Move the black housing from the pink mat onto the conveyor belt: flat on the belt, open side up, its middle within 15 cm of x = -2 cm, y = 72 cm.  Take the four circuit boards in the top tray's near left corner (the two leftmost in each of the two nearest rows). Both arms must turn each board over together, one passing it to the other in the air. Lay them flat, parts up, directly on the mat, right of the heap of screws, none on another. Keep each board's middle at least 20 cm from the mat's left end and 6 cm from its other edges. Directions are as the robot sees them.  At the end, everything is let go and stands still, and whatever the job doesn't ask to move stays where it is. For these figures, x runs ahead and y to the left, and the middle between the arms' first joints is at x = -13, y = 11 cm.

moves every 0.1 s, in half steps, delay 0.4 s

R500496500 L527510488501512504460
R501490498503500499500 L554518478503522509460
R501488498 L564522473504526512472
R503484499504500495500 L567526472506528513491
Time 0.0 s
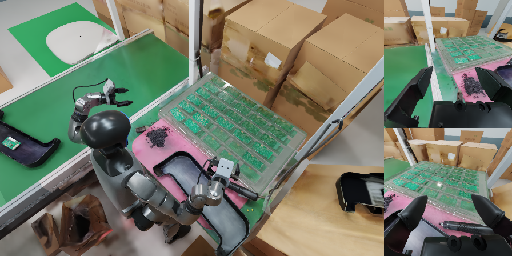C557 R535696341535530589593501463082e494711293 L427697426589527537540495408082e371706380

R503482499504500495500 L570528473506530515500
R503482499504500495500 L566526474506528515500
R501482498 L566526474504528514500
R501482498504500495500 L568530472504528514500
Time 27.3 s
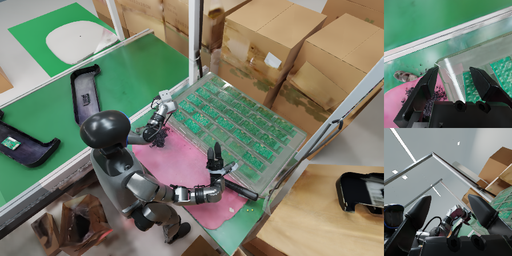C557 R522692357492431572543563565068e488723312 L466732434472578556592504540061e451704375

R492498506509492505500 L554470483508510494500
R492496504508494503500 L547468486508508494500e514468490
R492496504506494502500 L544466489508508494500e514468490
R492496504506494502500 L539468492508508494500
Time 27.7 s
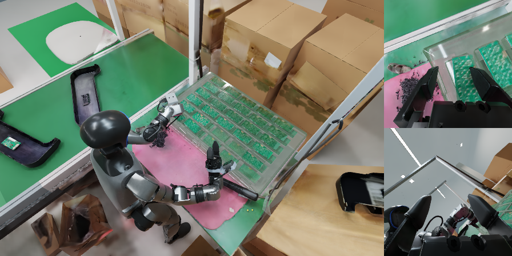C557 R521693358493426567536561571068e487723313 L474733429475580555593504537061e453701374

R492496504508494503500 L536470493508508494500
R492496504508494503500 L537466496508508494500
R492496504506494502500 L539464496510508495500
R494494504504496499500 L532464498510508495500
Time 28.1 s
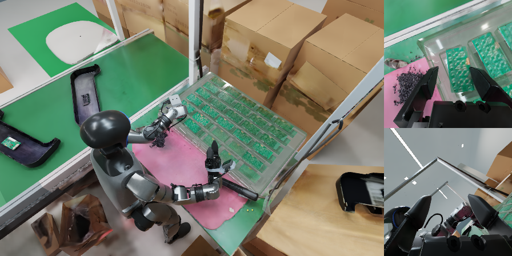C557 R520693359494425566533560572068e487724313 L478733427475580554593504536061e454698374

R494494504 L528466497510506495500
R495494503 L523464499511506493500
R495494503 L523464501511506493500
R495494503 L522462503510506495500
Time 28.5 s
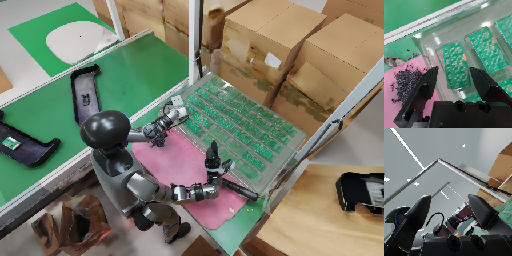C557 R520693359494423564531560574068e487724314 L481734425476581554594505534061e454697375

R497496501 L520466503510506495500
L518472502508506496500
L510482501505504497500
L505488504
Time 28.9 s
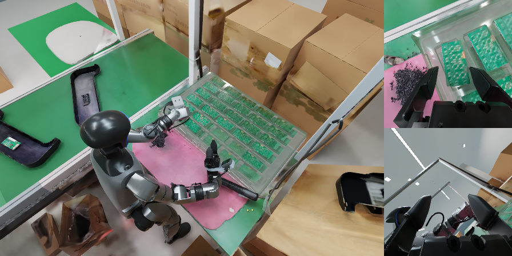C557 R520693359493423563530559575068e487724314 L481733425477581555594503534061e454696374

L504496499
L503498499
hold
hold
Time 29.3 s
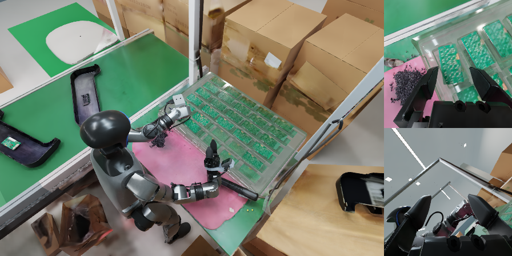C557 R519693359493422563530558576068e487724314 L483730425479579558595501532061e454695374

hold
hold
L496512501494494498500
L491522501491490497500
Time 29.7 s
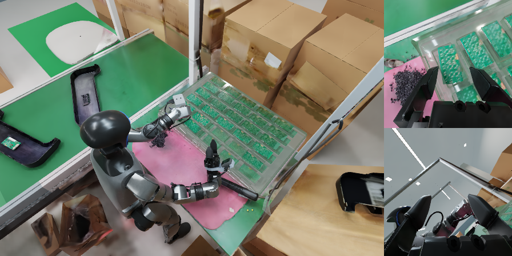C557 R519692359493422563530558576068e487724314 L483729425480579558595501532061e454695374

L492530497487488496500
L492524497491490497500
L497524497492494497500
L499522497
L496524499
